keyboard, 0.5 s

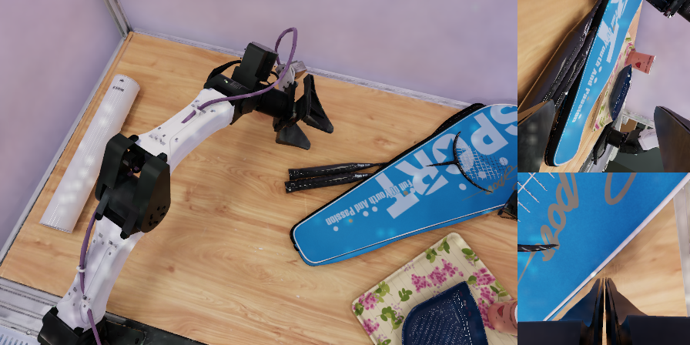R 550 714 197, 22 92 34, 84 0 -54, 0. L 126 636 349, 91 40 -12, 39 -92 -7, 86. Camera 745, 0 93 37, 100 0 0

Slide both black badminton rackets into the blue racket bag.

-
